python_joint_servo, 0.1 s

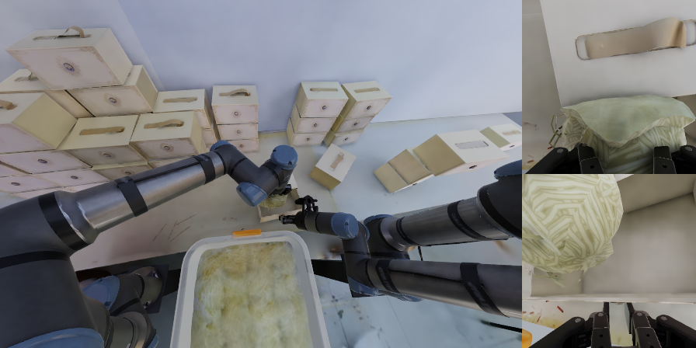R joints -9 -93 -156 11 78 73, 246 -127 67, 28 48 -83, 15 -88 -46, 21. L joints -137 -113 -90 -67 90 -51, 330 -75 148, 0 0 -100, 5 -100 0, 50. Camera 89 17 785, 49 -6 -87, -5 -100 4
right.servo_j([-0.158, -1.614, -2.731, 0.192, 1.370, 1.267])
right.gripper.move(0.021)
left.servo_j([-2.393, -1.975, -1.569, -1.172, 1.571, -0.883])
left.gripper.move(0.050)

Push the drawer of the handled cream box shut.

right.servo_j([-0.158, -1.614, -2.731, 0.193, 1.370, 1.267])
right.gripper.move(0.000)
left.servo_j([-2.416, -1.977, -1.589, -1.152, 1.571, -0.951])
left.gripper.move(0.010)
